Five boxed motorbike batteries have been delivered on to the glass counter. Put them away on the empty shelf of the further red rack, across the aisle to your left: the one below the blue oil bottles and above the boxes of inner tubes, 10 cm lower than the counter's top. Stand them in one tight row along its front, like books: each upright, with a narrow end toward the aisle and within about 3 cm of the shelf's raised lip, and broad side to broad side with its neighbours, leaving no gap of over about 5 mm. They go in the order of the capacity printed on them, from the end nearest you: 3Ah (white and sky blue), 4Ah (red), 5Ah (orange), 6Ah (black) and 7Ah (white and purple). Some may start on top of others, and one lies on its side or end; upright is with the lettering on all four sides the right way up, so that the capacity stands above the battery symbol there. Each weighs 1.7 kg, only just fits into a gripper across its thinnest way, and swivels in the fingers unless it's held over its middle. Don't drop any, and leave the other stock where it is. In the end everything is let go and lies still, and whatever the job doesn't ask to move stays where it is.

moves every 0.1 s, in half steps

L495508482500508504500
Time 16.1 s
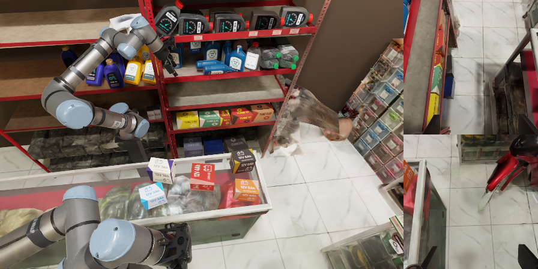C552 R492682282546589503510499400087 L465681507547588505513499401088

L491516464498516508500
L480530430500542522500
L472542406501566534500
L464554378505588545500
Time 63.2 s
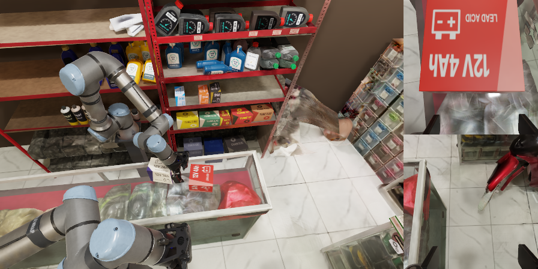C552 R492682282546589503510499400087 L476763389534594498494500400088

L515548501
L520564501
L524560501
L529550501
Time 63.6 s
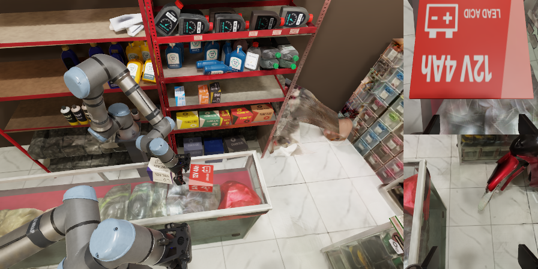C552 R492682282546589503510499400087 L478769389534594498494500400088

L534534503500504500500
L538520505500508500500
L548510510500522500500
L558506517500536500500
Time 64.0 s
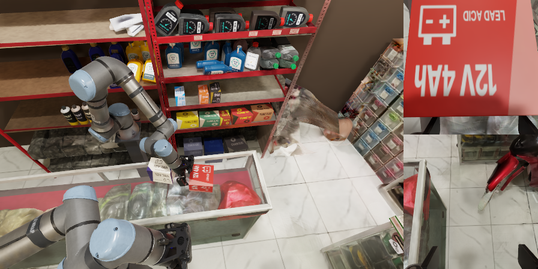C552 R492682282546589503510499400087 L482773389534594496490500401088

L579504521500556500500
L597502520500570500500
L610500516500580500500
L618500509500586500500
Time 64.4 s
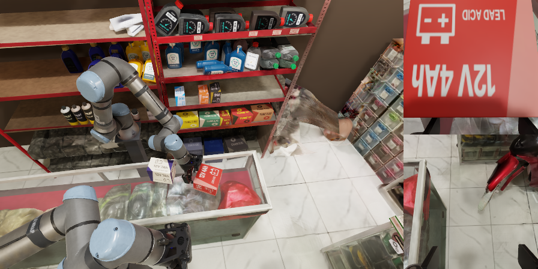C552 R492682282546589503510499400087 L491773391532594489468500405088

L611498501501582498500
L598500494500574500500
L582500487498556499500
L568500480498540499500
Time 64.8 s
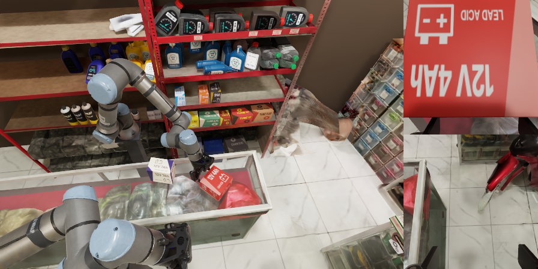C552 R492682282546589503510499400087 L505773391527594479437500422088

L560500469498524499500
L558500459500512500500
L552500467500512500500
L547500476500514500500
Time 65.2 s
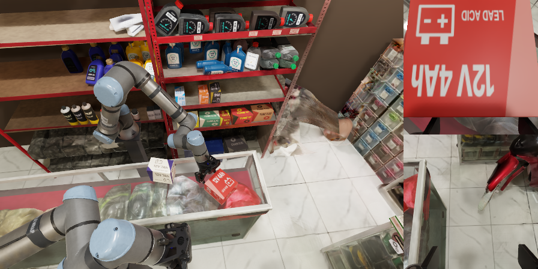C552 R492682282546589503510499400087 L512773387525594477431500428088

L551500491500528500500
L556500503500542500500
L567500513500554500500
L573500514500562500500
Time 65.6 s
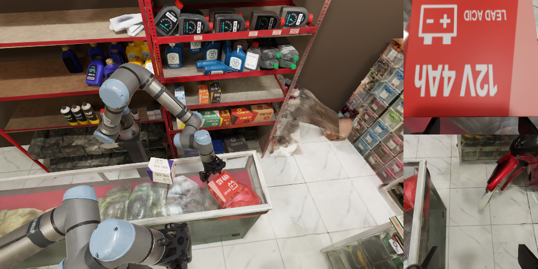C552 R492682282546589503510499400087 L519773386521594473421501439088

L579500512500566500500
L581500508500570500500
L580500501500568500500
L578500496500568500500
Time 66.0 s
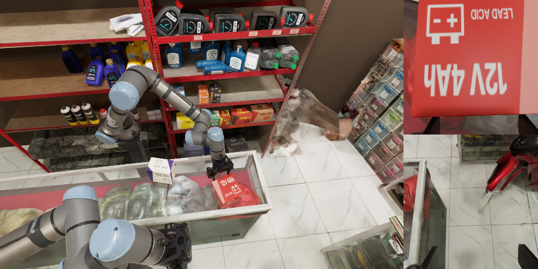C552 R492682282546589503510499400087 L528773387513594469407501464088

L566500492499558502500
L555500491499548502500
L537500493499532502500
L522502495500520500500
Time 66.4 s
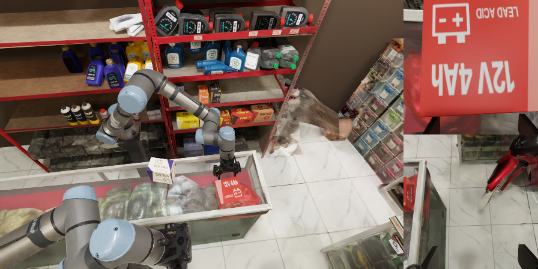C552 R492682282546589503510499400087 L535773386506594467401500483088

L512502499500510500500
L504502500
hold
hold
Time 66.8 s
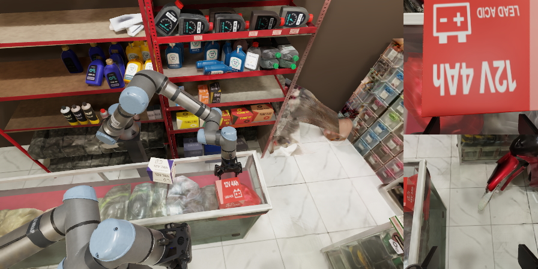C552 R492682282546589503510499400087 L536773386505594467401501488088

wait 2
L498484513
L498468523
L493460528502496501500
L490456529506492501500
